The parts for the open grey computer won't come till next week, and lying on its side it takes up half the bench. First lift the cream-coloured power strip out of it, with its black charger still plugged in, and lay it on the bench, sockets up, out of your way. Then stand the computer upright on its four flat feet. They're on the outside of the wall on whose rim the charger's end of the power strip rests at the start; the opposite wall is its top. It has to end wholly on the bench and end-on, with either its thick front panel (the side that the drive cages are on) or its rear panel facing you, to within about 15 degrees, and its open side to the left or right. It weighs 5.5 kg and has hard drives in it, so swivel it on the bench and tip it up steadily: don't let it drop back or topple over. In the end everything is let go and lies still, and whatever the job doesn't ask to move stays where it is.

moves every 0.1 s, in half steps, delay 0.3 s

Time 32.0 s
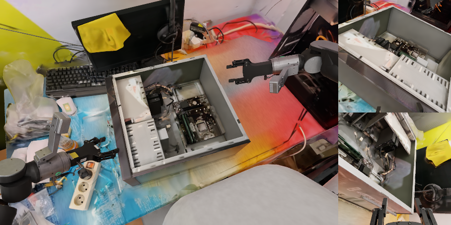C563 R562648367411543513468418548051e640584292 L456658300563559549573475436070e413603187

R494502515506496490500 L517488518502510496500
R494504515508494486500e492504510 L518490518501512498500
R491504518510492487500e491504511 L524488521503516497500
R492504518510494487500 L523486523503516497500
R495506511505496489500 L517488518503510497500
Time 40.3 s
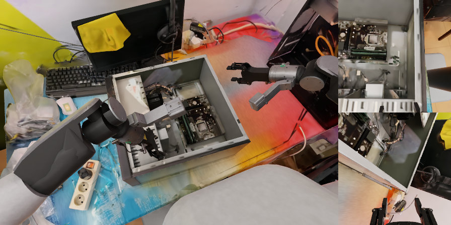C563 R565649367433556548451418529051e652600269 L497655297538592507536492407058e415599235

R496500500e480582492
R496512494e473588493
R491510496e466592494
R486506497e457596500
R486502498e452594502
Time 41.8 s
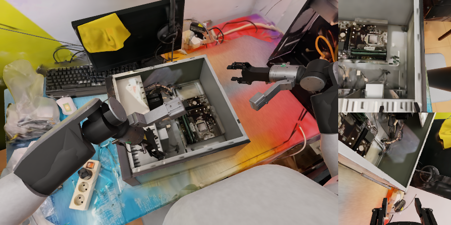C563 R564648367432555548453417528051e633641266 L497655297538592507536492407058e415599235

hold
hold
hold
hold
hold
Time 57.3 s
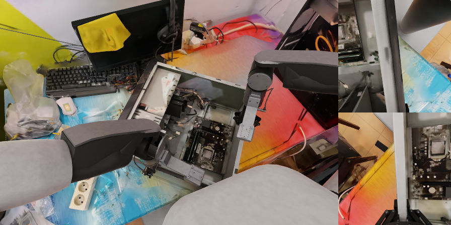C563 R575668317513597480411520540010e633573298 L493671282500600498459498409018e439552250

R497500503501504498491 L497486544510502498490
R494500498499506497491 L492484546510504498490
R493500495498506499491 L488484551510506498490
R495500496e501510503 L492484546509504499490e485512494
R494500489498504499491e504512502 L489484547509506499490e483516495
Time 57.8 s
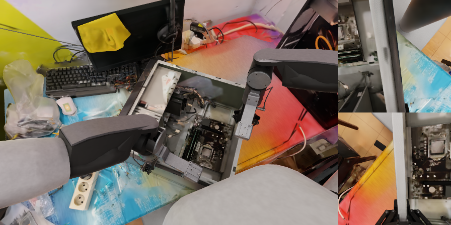C563 R575668318513597480412520543010e632573299 L491671285500600498456498410019e437555250

R493502484496508498491 L489484547508508497490
R497500486496504498491 L493484543508504497490
R494500478496506500491 L489484543510506498490
R491500470496510500491 L484484543509510499490e482514491
R494500474496506500491 L488484538509506499490e482516492
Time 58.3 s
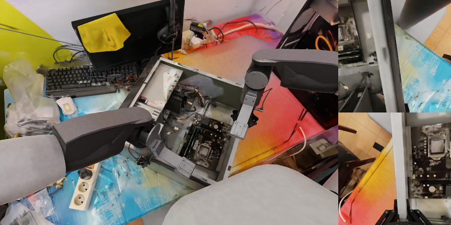C563 R573669318512597480415520548010e632574299 L488671289500600498450498413019e434558249

R492498473496506498491 L490484539508506497490
R488498467496510498491 L484484539508510497490
R490498472496506500491e506516500 L489484537509506499490
R489498474496504500491e506522500 L489484537507506499490
R484500465496508500491 L484484539507512499490e486514492
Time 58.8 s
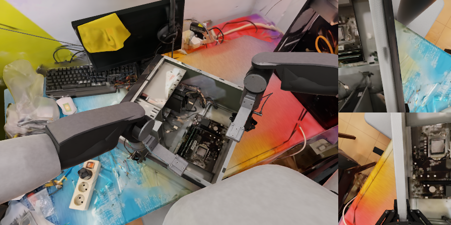C563 R571669314510597479419520556010e633575299 L484671293500600498444499417019e432560248

R489500469494504500491 L489486537509508499490e484514491
R488498471494504500491 L493484534508506497490
R486498466494508500491 L488484534508510497490
R489500469496504500491e504514502 L491484533508506497490
R487500469496504500491e501516503 L491484531507506499490
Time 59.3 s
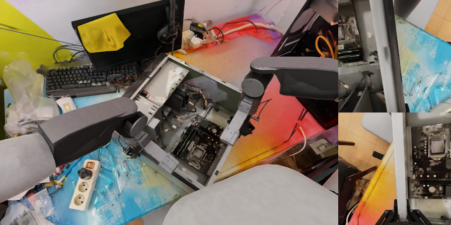C563 R568669311508597478423520561010e634577299 L479671296499600499438498422019e429562247

R482500465494508500491 L488484534507508499490
R479498461493508501491 L485484537507510499490
R487498469494504500491 L494484530506506496490
R487498469494504500491 L494484530506506496490e492508494
R482498465494506500491 L489484532506510496490
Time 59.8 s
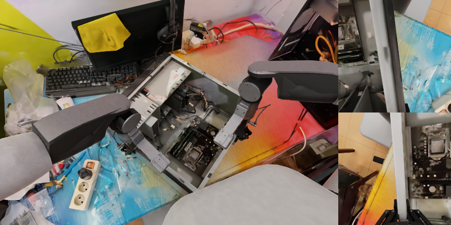C563 R564669307506597478429520567010e633579300 L475671299499600499432498427019e428563246

R479498463496506500491 L488484534508510497490
R487498469 L496484531507506499490
R486498471494502500491 L497484529505506498490
R480498466494506500491 L491484533505510498490
R477498462494508500491 L488484534508510497490
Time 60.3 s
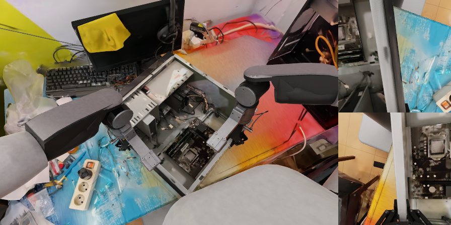C563 R560669303504597477434520572010e631578301 L470670302499600499427499432019e427565246

R487498469494504500491 L497484529508506497490
R486498471494502500491 L499484530506506496490
R479498467494506500491 L493484532505510498490
R476498464494508500491 L490482535505510498490
R486498471494502500491 L499484530506506496490
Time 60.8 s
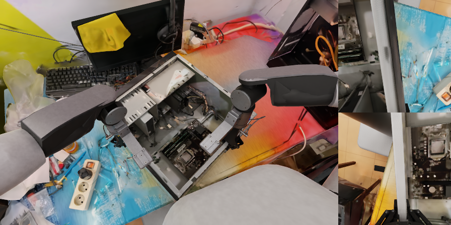C563 R556669299503597477439520577010e629578303 L466670305499600499422499437019e427565246

R484498470494502500491 L500484530506508496490
R479496467494506500491 L496482535506510496490
R475496466494506500491 L493482538505510498490
R484498470494502500491 L502484531505506498490
R484498470494502500491 L502484531506508496490e499508502
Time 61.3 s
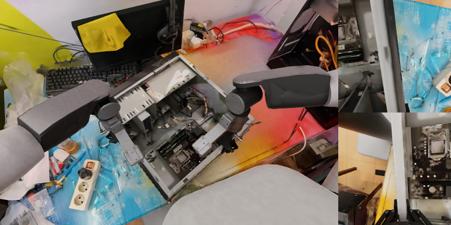C563 R551669296501597477445520581010e626578306 L462670308499600499418499443020e427566247

R479498467494506500491 L499482534506510496490e497510503
R474496468495508502491 L496482535506510496490
R483498473495502502491 L503484529506506496490
R483498473494502500491e480490511 L503484529506506496490
R475496470494506500491e472488515 L501482535506510496490
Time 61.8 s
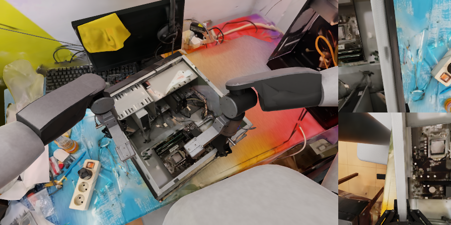C563 R546669293499597477451520585010e622578309 L458670312499600499414498450020e427569248

R473494471494506500491 L499482539506512496490
R484496476494502500491 L507482531506508496490
R482498475494502500491 L505484530504506495490
R476498475494506500491 L501482533504508495490
R470498473495508502491e471492512 L499482539505510498490
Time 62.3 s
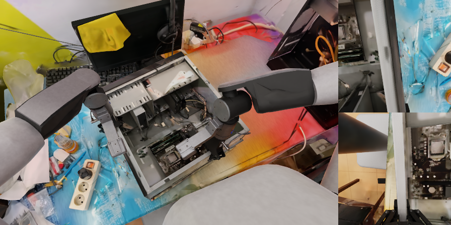C563 R541669291497597477457520588010e618578311 L454670316499600500410499456020e427570249

R482496475493504501491e478480506 L507482531505508498490
R483494478494502500491 L509482532506508496490
R476494475494506500491 L505482535506510496490
R472496473494506500491 L504482536504508495490
R479498476493502501491e474478506 L507484529504506495490
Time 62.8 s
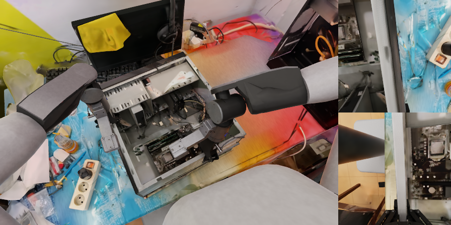C563 R535669289496597477462520591010e613577314 L451670320498600499408498461020e429572252

R481498477495502502491e472468504 L509484530506506496490
R481494479496504500491 L509482530506506496490
R480494481496504500491 L509482530504506495490
R482496482495504502491 L510482528504506495490
R482496480495502502491e472468499 L510484528504506495490
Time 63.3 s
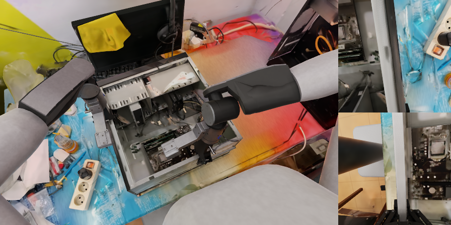C563 R530669288494597477468520593010e607574315 L448670324498600499406498467020e430573254

R482496480494502500491e467456497 L511484526504506495490
R484494481494502500491 L513482527506504496490
R487496484 L513482525506504496490
R489498485496502500491e480474496 L513486521504504495490
R490500483e476470495 L515490517504504495490
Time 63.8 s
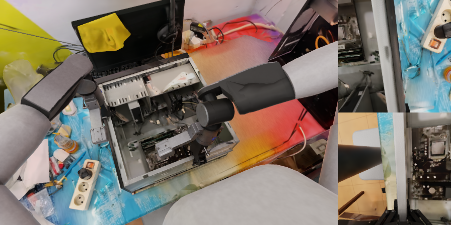C563 R526669287494597477471520594010e602570316 L446670327499600499404498471020e431575256

R493498484 L515492515502504494490
R493498484496502500491 L516492513
R495498487 L514494512
R496500488e489484495 L514496508
R496500488e489482495 L515498506
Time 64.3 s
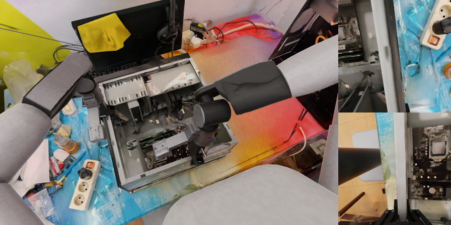C563 R525669287493597477473520594010e598566315 L445670328499600499403499474020e431576257

R498498488 L513498505501500498490
R498498490 L513500505
R498498490 L512500503
R499498493 L512502503
R499500493497500501491 L510504502
